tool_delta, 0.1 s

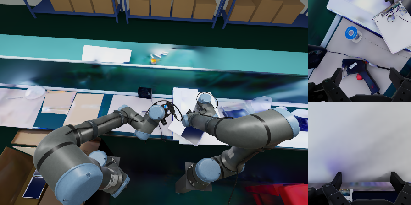R 335 1064 561, 0 100 0, 82 0 -57, 88. L 64 899 521, 14 88 46, 46 35 -81, 87. Camera 1079, 2 82 57, 100 -2 0

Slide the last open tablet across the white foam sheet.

R484500499500500502501 L500500500500500500501
